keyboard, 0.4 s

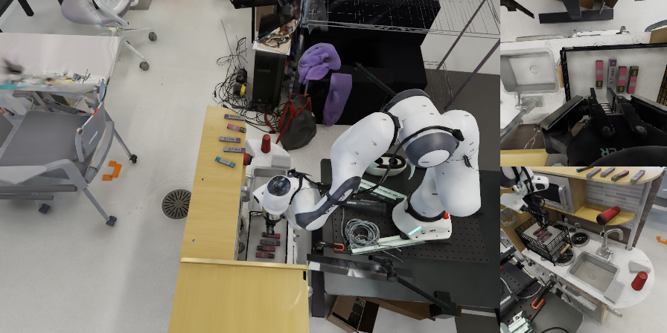R 77 1245 479, -3 100 1, -12 1 -99, 26. Camera 1469, 0 86 51, 100 0 0

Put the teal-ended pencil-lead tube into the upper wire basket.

> a12 r98 w32 e6 x1
